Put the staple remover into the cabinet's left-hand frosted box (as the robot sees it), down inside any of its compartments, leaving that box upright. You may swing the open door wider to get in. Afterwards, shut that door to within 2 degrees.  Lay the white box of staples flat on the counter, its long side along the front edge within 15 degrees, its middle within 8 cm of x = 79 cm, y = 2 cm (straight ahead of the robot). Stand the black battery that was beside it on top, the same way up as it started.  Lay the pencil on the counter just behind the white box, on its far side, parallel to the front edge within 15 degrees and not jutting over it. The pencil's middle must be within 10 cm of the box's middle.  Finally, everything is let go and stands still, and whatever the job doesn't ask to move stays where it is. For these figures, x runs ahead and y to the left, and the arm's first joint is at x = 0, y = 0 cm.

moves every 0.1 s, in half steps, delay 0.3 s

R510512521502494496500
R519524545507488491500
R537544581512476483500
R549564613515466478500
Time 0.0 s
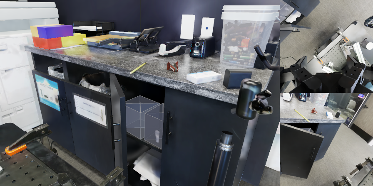C523 R471486346502600499519499402085

R560580642519458472500
R568592661522452468500
R570600673524448467500
R571604680524446467500
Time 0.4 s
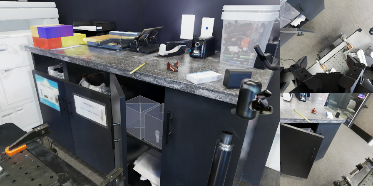C523 R475489355508600504527502404085

R573604684524444465500
R573606684524444465500
R568600673522448466500
R561596662522452468500
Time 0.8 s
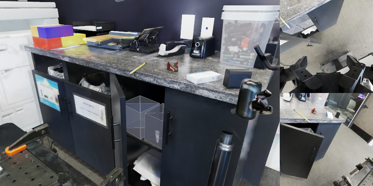C523 R485500375520597517546506412085

R549580633517460474500
R539568609514466480500
R524550571510478487500
R513534544505486493500
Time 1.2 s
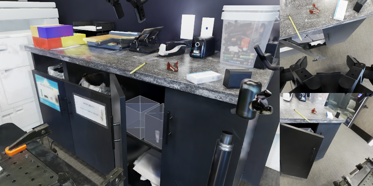C523 R494511396528591531565506424085

R505522523502492496500
R501514510
R497510506
R498508502
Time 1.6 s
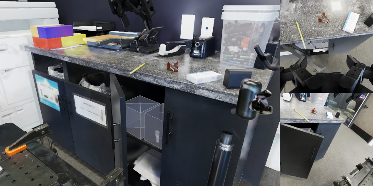C523 R498517406531587539573504432085

R496506502
R496506500
R496504500
hold
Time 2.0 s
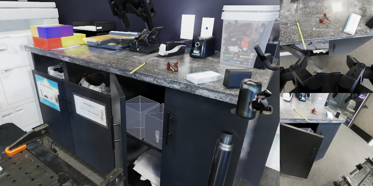C523 R498518407531586540574504433085

hold
hold
hold
R499526508500500502460
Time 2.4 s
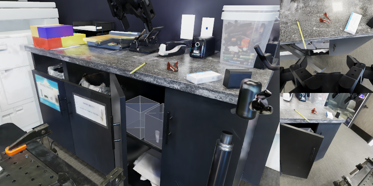C523 R498518408531587540574504433085

R498552516502500502460
R496600532502500502460
R493638545504500502460
R489674557504498504460
R487696563504498504460
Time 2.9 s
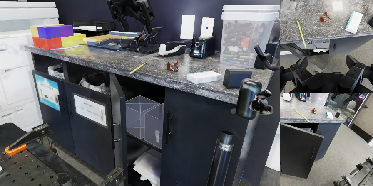C523 R497521408530587540574505433077

R487712563504498504460
R485720559504498504460
R483708542502500502470
R479692526502500502485
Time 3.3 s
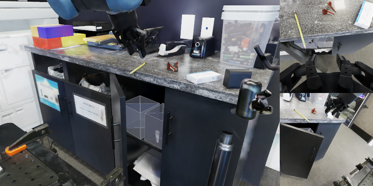C523 R496540414529587541575507434036

R463646508502500500495
R448606494
R433564484
R422536481
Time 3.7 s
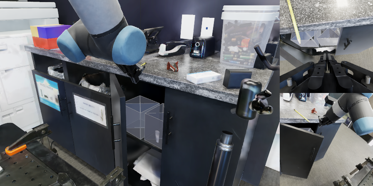C523 R494565420527587542575508434002

R402518476
R386508474
R500500500
R500500500
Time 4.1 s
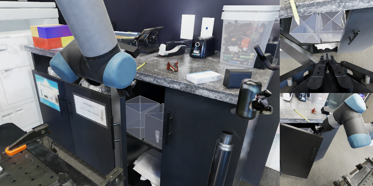C523 R487575419527586542575509434001

R522498505
R524498505
R516498504
R512498503
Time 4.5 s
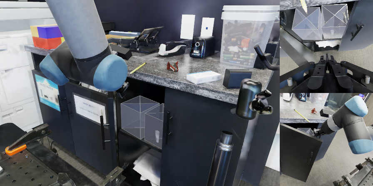C523 R483576418527587542575509434001

R508498503
R506498503
R506498503
R504498502
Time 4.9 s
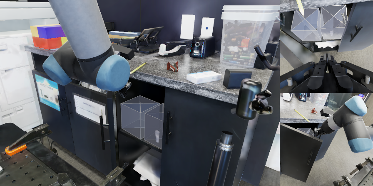C523 R484576418527587542575509434001

hold
hold
hold
hold
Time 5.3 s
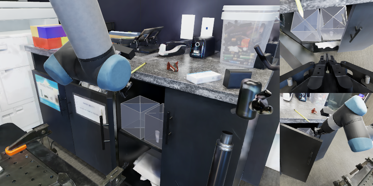C523 R485575418527586542575509434001

hold
R485504494
R473506489
R461508485498500502499
R455506485
R453504488
R455500491
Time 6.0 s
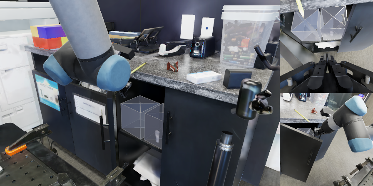C523 R484576418527586542575509434001

R449498492
R443498491
R432496492
R422496493
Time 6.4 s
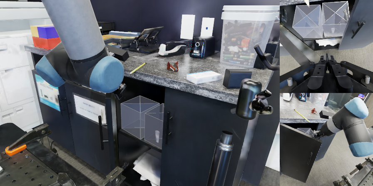C523 R479577417527587542575509434001

R408496495
R396496498
R387496503
R382496506
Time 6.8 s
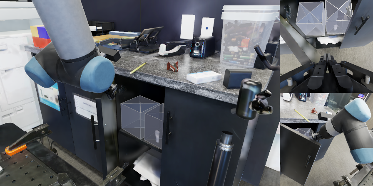C523 R472577416526587541575509434001

R390496509
R402496511
R429496508
R453496505
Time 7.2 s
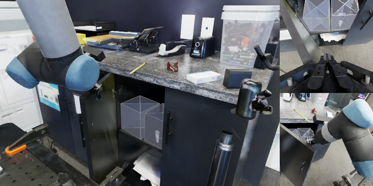C523 R459577416526587541575509434001

R472496501
R486496500
R492496499
hold
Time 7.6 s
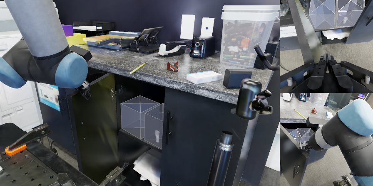C523 R450577418527587541575509434001

hold
R504498498
R506500499
R506500499
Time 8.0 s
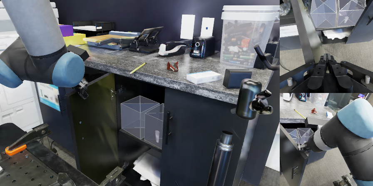C523 R448576418527587542575509434001

R504502500
R504502500
hold
hold
hold
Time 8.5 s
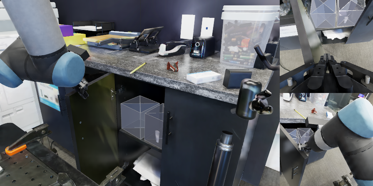C523 R448576417527587542575508434001

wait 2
R513478493
R528454487
R557420493503524512540
R582390502503550523540
R602374520503582539540
R616366538506608549540
R627372551506626555540
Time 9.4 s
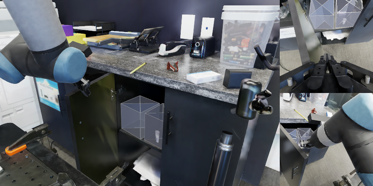C523 R452572417527587541573510432001

R632380560507636557539
R639394567506644555529
R645408569506646553528
R652422574504648551514
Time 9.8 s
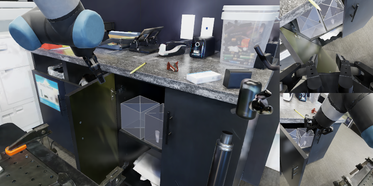C523 R465558421524591532538521410042

R658438579502650549500
R671452587499646546500
R682464592495642544500
R692478597492626537500
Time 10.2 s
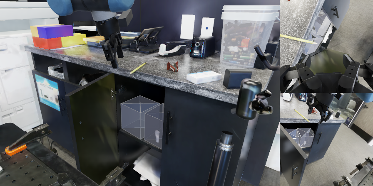C523 R482547429519596521475525406070

R700488600488610533500
R692498595487586527500
R683506590485568522500
R653510572486550516500
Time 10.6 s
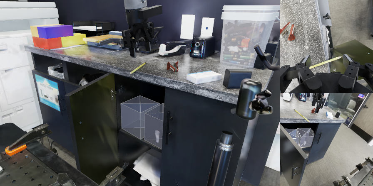C523 R503542441510599511424515437070

R624512559488538513500
R582510538491524509500
R550506522495514505500
R527504511498508504500
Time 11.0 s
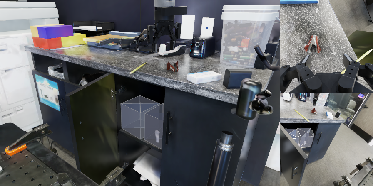C523 R525542452503600503407504463070

R511502505
R506502503
hold
hold
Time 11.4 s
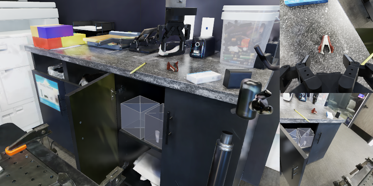C523 R533543455500600501405500470070

hold
hold
hold
hold
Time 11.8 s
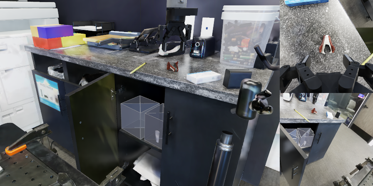C523 R534543456499600501404500471070

R500528498
R500556496
R500578496500502500500
R500592496
R500588496
R500582496
R498562496
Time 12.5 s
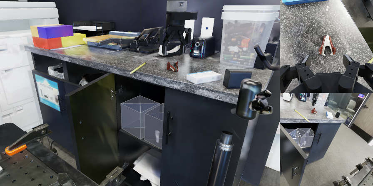C523 R534548456500600501404500471070

R498542498
R498526498
R498514498
R498510498498500500460
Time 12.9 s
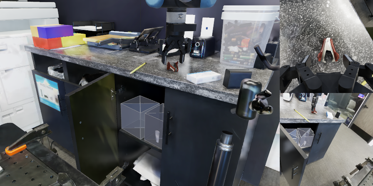C523 R534557455500600501404500472070

R498506498498500500460
R498506498498500500460
R498504500
R498502500500500500460
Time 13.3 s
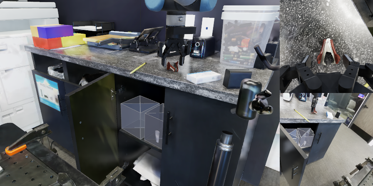C523 R534559455500600501404500472070

R498500500500500500460
R498500500500500500470
R498500500500500500470
R498500500500500500474
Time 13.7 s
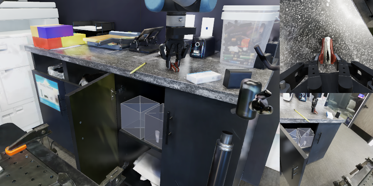C523 R534560455500600500404500472030

R498500500500500500474
R498500500500500500474
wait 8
R495472495
R491444493
R464420466506514501490
R438402442512528499490
R402420410522552499490
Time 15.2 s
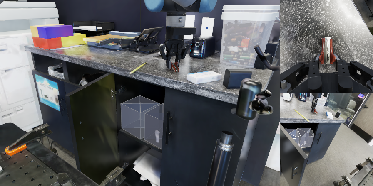C523 R534560455500600500404500472026

R373444384530570498490
R352474368537584496490
R342498358543592497490
R346542371551588496490
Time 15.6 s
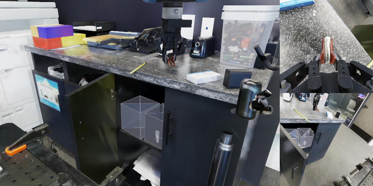C523 R527552449500600503402500482026

R354580386561580497490
R382626424567560494490
R407658455573542493490
R428678492576526489490
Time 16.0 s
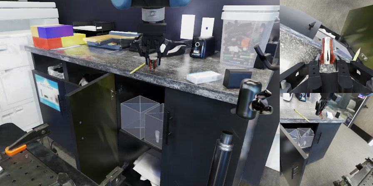C523 R510553433505598519402502518026

R442692517576516487490
R448686562576510485490
R450676601579508483490
R449646643577504483490
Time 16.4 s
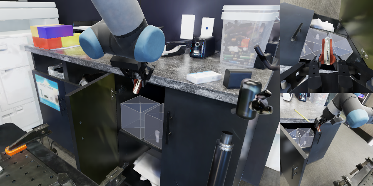C523 R498571427514589543408496538026

R447620675573502482490
R455590690564502483490
R462570699556500484490
R482550689542500489490
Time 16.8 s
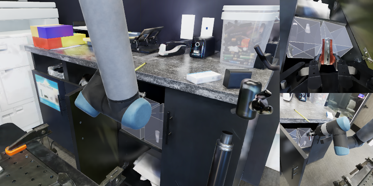C523 R493592438522571567409490540026

R501534681529500491490
R512520652519500496490
R521510629510500497490
R518504589506500499490
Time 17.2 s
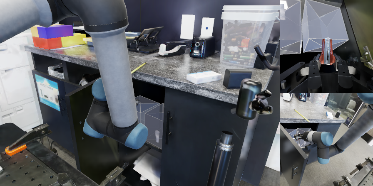C523 R488602460526552581408487538026

R513500558
R508496533
R506496519
R503494510
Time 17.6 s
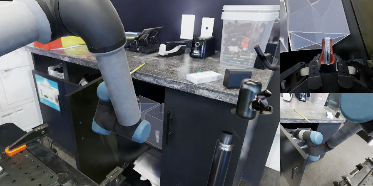C523 R490605476527547584408486537026

R503494508
R501494506
R502496504
hold
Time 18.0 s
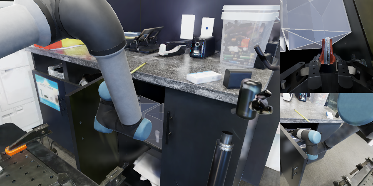C523 R491605479527547584408486537026

hold
hold
hold
R500524498
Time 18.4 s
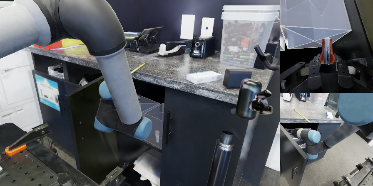C523 R491604479527547584408486537026

R500546498
R502560498
R502566498
R502562498
R502558498
R502542498
R502528498
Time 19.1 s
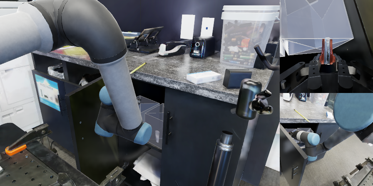C523 R491610479527547584408486537026

R502516498
R502506498
R502502500500500500528
R502498500500500500528
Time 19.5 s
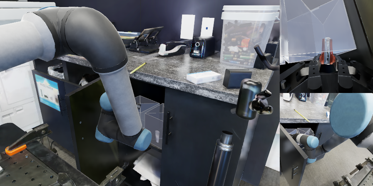C523 R491616479527547584408486537026

R502498500500500500528
R502496500500500500528
R500498500500500500519
R500498500500500500505
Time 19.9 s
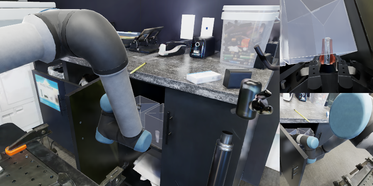C523 R491617479527547584408486537031

hold
hold
hold
hold
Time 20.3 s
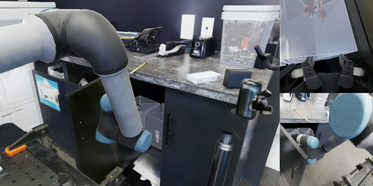C523 R491617479527547584408486537054

hold
hold
hold
hold
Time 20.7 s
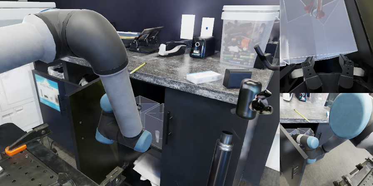C523 R491617479527547584408486537054

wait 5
R494482479
R491466457
R484446414485500504460
R481432375473502507460
R475422340456502513460
R470416313444504517460
R457406306435506521461
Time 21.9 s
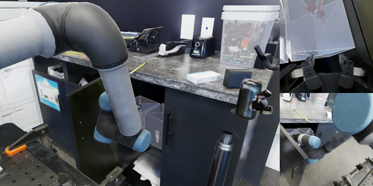C523 R490613474527548583408486537054

R445396302433506522476
R425380318435508523486
R409368332437510521487
R395358349439512521500
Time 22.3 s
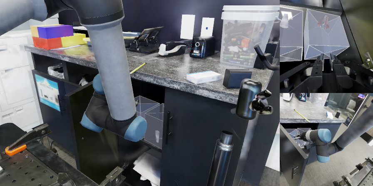C523 R487603455524566571410489541014

R383350361443512519500
R370350376445514520500
R359352385447514520499
R334376420454514517499
